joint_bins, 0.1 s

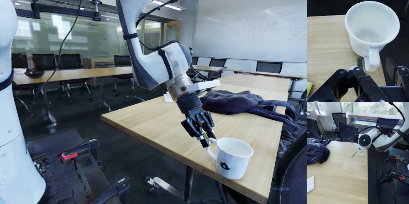R joints 23 28 -25 -130 -57 143 -45, 505 -136 70, 3 -67 -74, -100 -7 3, 45. Camera 81 -368 345, 60 74 -31, 78 -62 3

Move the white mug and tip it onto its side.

128 128 128 128 129 127 128 129
